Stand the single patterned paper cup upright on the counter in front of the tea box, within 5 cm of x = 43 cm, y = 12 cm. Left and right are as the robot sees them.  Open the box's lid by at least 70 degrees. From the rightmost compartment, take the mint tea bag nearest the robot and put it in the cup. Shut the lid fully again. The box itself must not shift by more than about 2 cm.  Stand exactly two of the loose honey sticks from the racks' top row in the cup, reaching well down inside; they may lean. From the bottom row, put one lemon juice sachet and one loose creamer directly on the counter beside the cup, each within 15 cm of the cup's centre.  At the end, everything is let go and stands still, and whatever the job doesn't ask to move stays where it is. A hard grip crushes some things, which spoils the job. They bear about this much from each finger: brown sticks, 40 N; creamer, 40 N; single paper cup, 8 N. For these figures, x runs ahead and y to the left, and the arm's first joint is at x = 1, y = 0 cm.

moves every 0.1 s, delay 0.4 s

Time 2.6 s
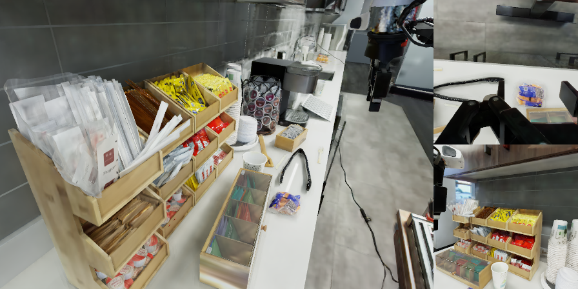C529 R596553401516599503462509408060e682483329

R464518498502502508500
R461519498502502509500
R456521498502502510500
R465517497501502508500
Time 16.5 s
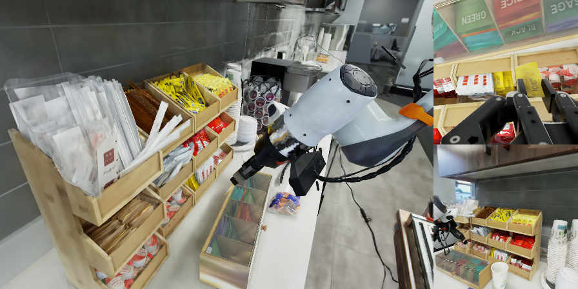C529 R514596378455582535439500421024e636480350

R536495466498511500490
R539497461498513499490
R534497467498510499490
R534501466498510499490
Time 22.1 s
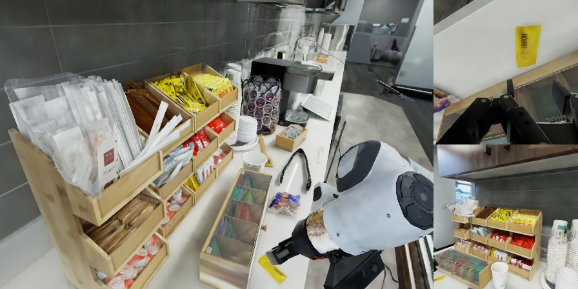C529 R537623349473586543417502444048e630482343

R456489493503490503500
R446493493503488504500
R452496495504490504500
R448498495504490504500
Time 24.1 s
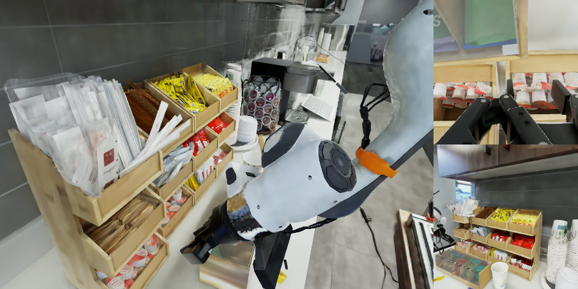C529 R487612341445579527455500410048e609493341

R473497494
R476496495
R476495495
R477495494
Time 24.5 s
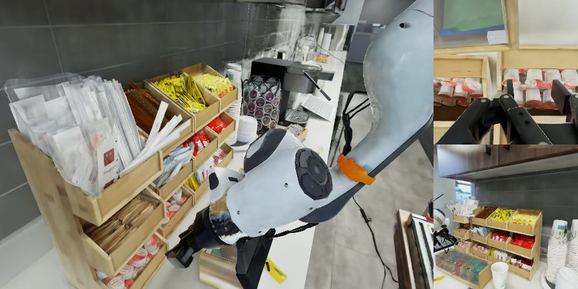C529 R479615340443578527458501409048e603497340

R480495495
R480495495
R481495495
R482494495
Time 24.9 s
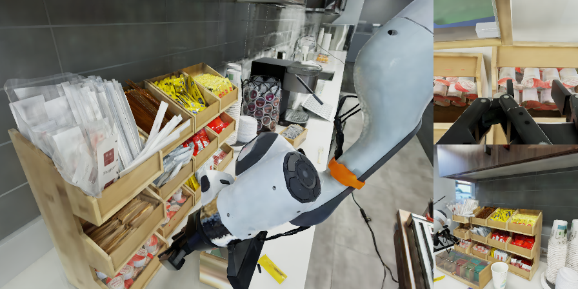C529 R476616340443578526459501409048e601499340

R484493495
R486493495
R488492496
R488492496
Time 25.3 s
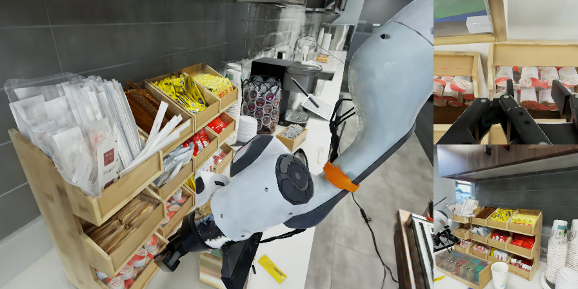C529 R474617340443578526459500409048e599501340

R490493497
R493496498
R497499500
hold
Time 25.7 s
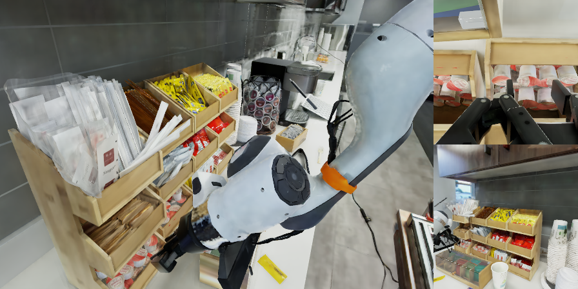C529 R472617339442577526459500409048e598502340

R501500502
R501500502
hold
hold
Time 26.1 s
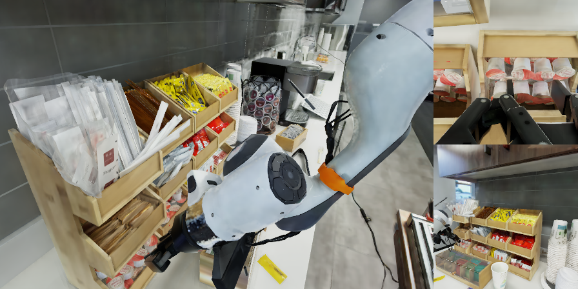C529 R470615338441577526459499409048e598502340

hold
hold
R494509503501500502488
R487519506502500504488
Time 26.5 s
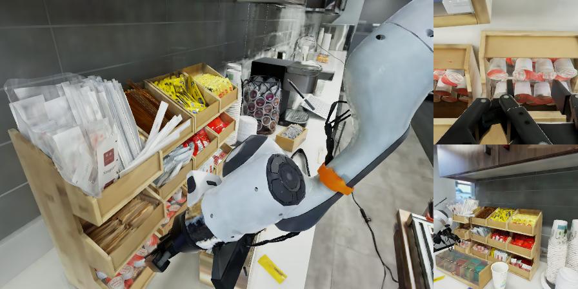C529 R470615339442577527458500409048e598502340

R481526509502501504490
R478529508501501504500
R480523503500500504500
R480518501500499504500
R481513500500498504500
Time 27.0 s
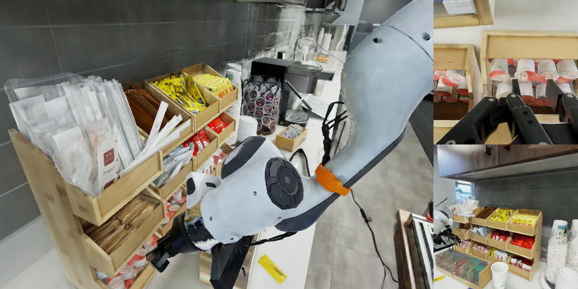C529 R469618340441576528458501409036e596504340

R482510500499498503500
R486507499499499503500
R488506499498499503500
R489506500498499502500
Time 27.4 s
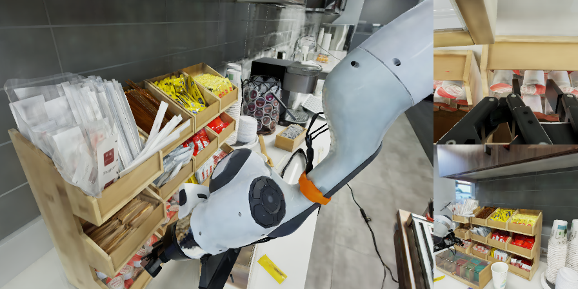C529 R464625343441575530457502410035e591510339

R489506501498499502500
R490506501498499502500
R491506501498499502500
R491505500498498501500
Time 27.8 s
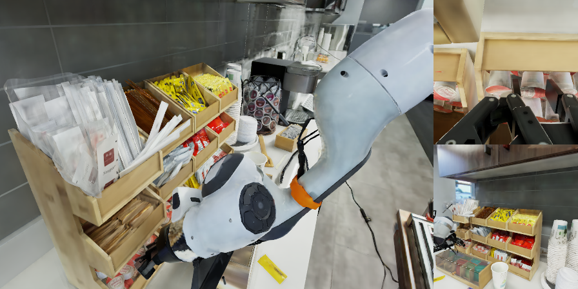C529 R461627344440574531457502410035e589513339

R493504499498498501500
R495503498498498501500
R497503497498498501500
R498503497498498501500
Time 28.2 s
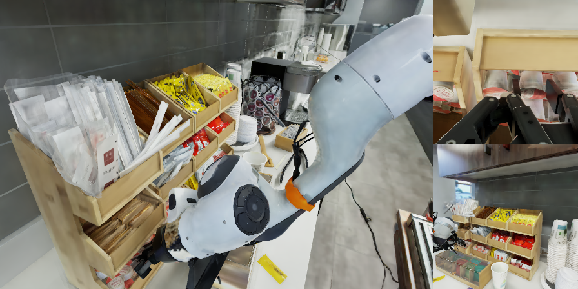C529 R459628345439573531457502410035e587515339

R498502497498498501500
R498502497498498501500
R498502498
hold
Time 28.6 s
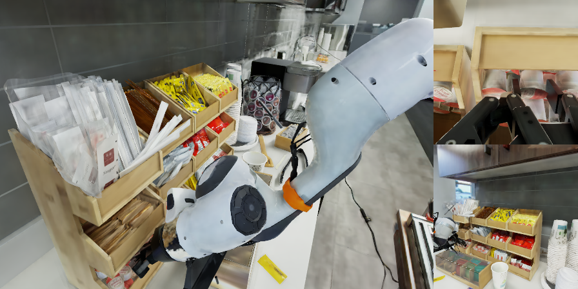C529 R458628345439573531457502410035e587516339

hold
hold
hold
R500499499500501500464
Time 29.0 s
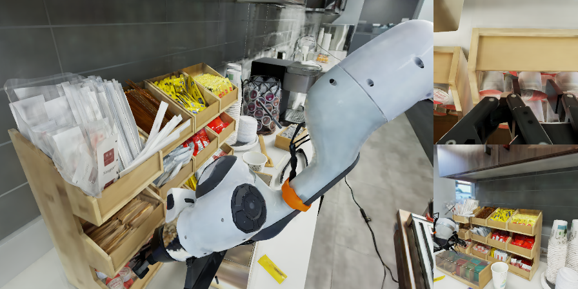C529 R457629345439573529458501409035e587517340

R501499499500501500464
R501499500500501500467
R501499500500501500474
R501499500500500500474
